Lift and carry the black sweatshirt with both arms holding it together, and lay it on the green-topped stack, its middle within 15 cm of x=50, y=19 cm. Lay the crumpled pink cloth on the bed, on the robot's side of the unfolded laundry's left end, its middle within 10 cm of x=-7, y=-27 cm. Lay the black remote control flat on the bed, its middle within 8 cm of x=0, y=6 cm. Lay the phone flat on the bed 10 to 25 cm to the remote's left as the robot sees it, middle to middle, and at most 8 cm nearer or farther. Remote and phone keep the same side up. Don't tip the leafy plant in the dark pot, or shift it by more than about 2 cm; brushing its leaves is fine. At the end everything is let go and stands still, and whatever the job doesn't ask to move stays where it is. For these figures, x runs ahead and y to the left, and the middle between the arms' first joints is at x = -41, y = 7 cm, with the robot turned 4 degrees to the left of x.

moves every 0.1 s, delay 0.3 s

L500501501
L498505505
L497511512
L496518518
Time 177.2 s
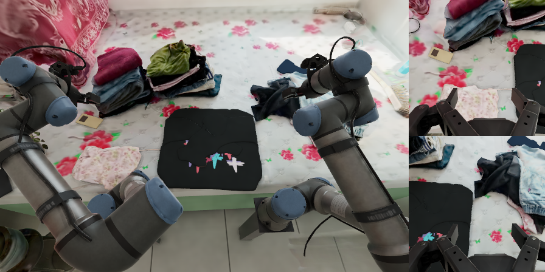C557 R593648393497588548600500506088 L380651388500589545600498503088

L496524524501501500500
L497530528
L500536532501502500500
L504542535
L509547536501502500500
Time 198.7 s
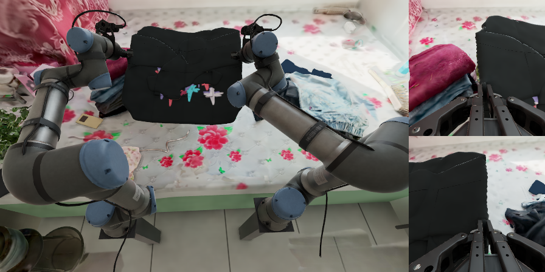C557 R542639453494567574600505503009 L409639458512567573599494489009

R496497515 L497497515
R496498515 L497498515
R497498516 L497498516
R497498516 L497498516
R497498516 L497498516
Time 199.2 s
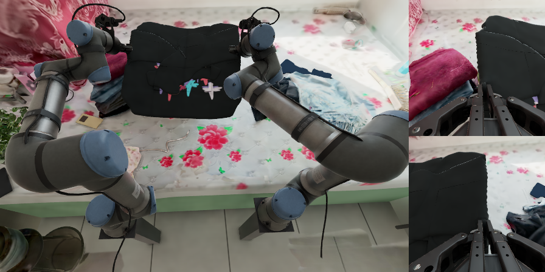C557 R541637460494567574600505503009 L407637465512567573599494489009

R496497516 L497498516
R497498516 L497498516
R497498515 L497498515
R498499515 L497500515
R497499516 L497500516
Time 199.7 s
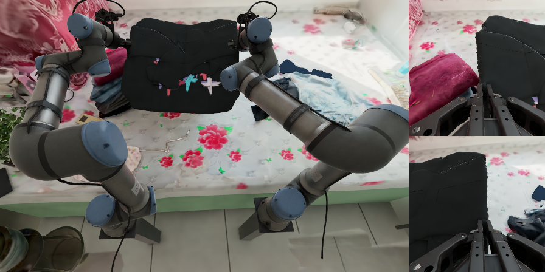C557 R540636467494567574600505503009 L406636472512567573599494489009

R497499517 L498500517
R497499516 L498500516
R498500516 L498500516
R498500516 L497500516
R498500517 L497500517
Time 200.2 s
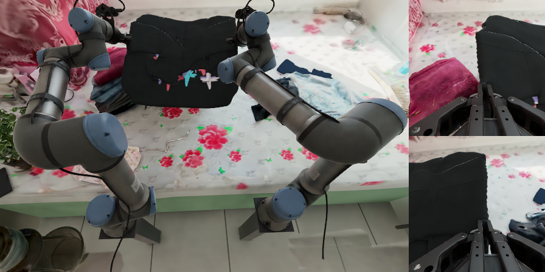C557 R539635473494567574600505503009 L405635479512567573599494489009

R498500516 L498500516
R498500516 L498501516
R498501516 L499501516
R498501516 L498502516
R498501516 L498502516
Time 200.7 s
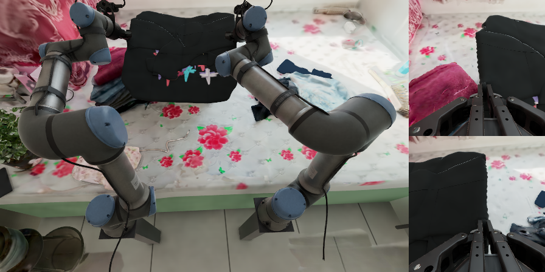C557 R538634481494567574600505503009 L404634486512567573599494489009

R498501517 L498502516
R498501517 L498501517
R498502517 L499501517
R498501516 L498502516
R498502516 L499503516
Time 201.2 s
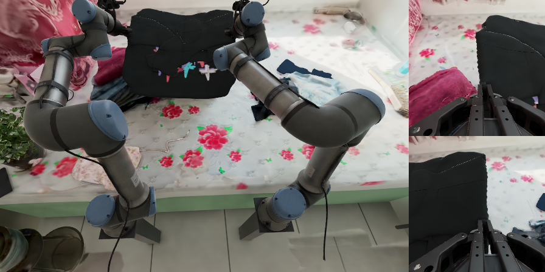C557 R537634488494567574600505503009 L403634493512567573599494489009

R499502516 L498502516
R499502516 L499502517
R498502517 L498503516
R498502517 L498503517
R498503517 L498503517
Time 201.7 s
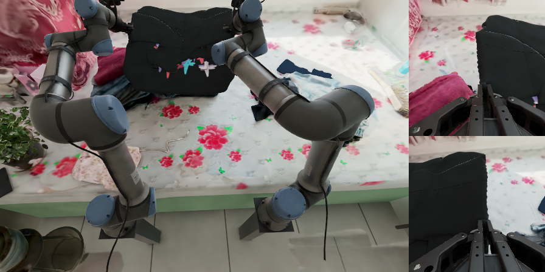C557 R536634495494567574600505503009 L403634501512567573599494489009

R499502516 L499503517
R498502516 L499503515
R498503516 L498503515
R498504516 L498504516
R499504516 L498505517
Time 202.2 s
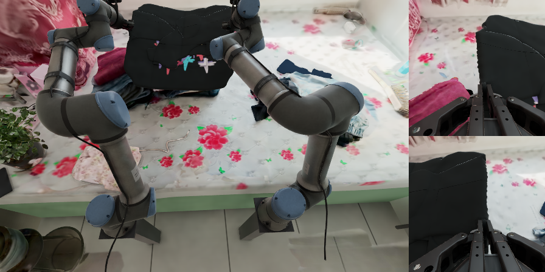C557 R536634503494567574600505503009 L402634509512567573599494489009

R499504517 L499505517
R499504517 L499504516
R498504517 L499504516
R498504516 L498505517
R499504516 L498505516
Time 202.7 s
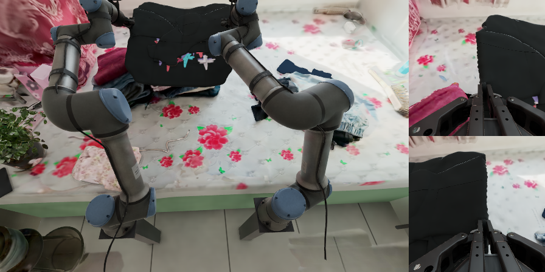C557 R535635510494567574600505503009 L401635515512567573599494489009

R499506515 L499507515
R499509514498500500492 L499509514499499500492
R499510514 L499511514
R499511515 L499511514498500500492
R499511515498500500492 L499511514
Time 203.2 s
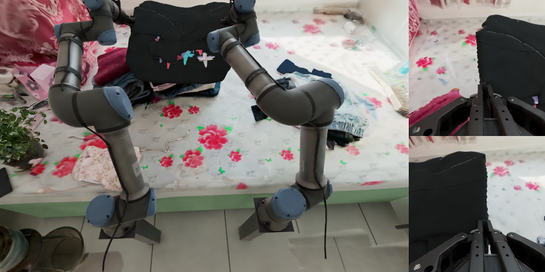C557 R534637517494567574600506503009 L401637523512567573599494489009

R499511515 L499511515497500500492
R499510514498500500492 L499511515
R499509512 L499510512
R500512508498500500492 L500512508498500500492
R500515505 L500514504
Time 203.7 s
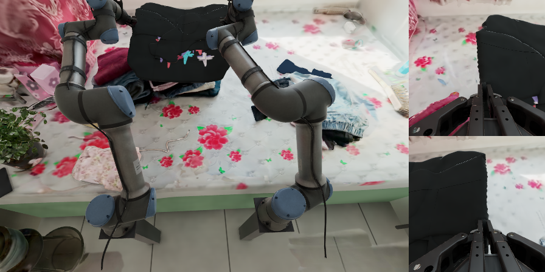C557 R534641524494569572600506502009 L400641529512569571599494490009

R500518503497500501492 L501517504497500500492
R499518503 L500518503
R500520504497500501492 L501517503498500500492
R499519504 L501517503498500500492
R499520504497500500492 L501517503
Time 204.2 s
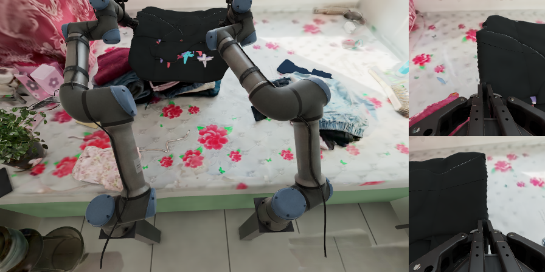C557 R534647525494571570600507502009 L400646531511571569599494490009

R499517503 L501517503497500500492
R498518502498499501492 L501513502
R498518501499498502492 L501511502
R497520501498498502492 L501510501498501500492
R497520501 L501511501
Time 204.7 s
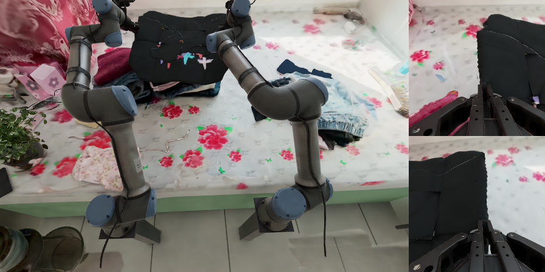C557 R534654527493573568600508503009 L400652532511573567599494490009

R496520501498499501492 L501511501
R497520500499498502492 L501510501
R496520500498498502492 L501510501498500500492
R496520500498498502492 L501509501
R496518500 L501510501
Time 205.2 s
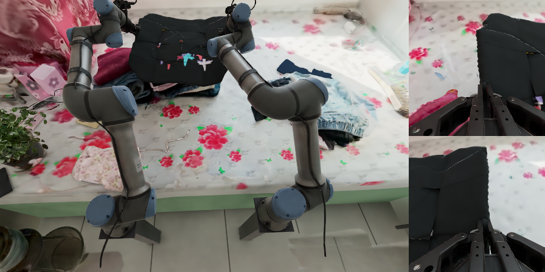C557 R533662527489574567599510505009 L400656532511574566599494490009

R496519500499498502492 L502509501
R496520499499498502492 L502510500499500499492
R496520499498498502492 L501509500
R496520499 L501510500498500500492
R496520500498498502491 L500510500
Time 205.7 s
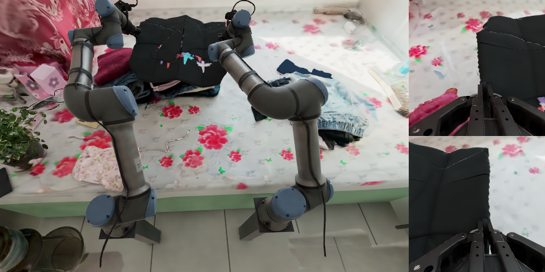C557 R532668527486574565599513507010 L400658533511575565599494490009

R495520500498498502491 L500510500
R496519500498498502491 L501510500498500500492
R497513499 L501506500
R497513499 L501506501
R496513499499498501491 L501507501
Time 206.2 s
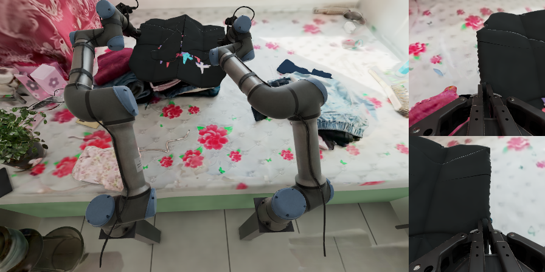C557 R531676527483575563598516508010 L400662532511577563599494490009

R496515499 L501508501
R496514499 L501508500
R497513499499499501491 L501507500499500499492
R496512500 L501507500
R496511499 L501505500
